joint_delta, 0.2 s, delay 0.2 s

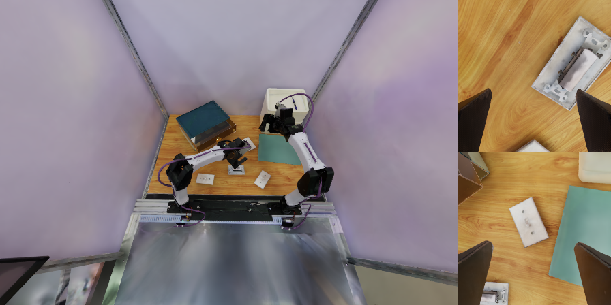R joints 10 90 86 -33 -9 14, 431 -195 252, 75 28 -60, 13 -95 -28, 85. L joints -49 104 80 -40 -6 7, 285 12 98, 37 -26 -89, -79 -60 -15, 85. Camera -158 25 954, 50 1 -86, 2 -100 0

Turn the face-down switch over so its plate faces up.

L482567583424611656501
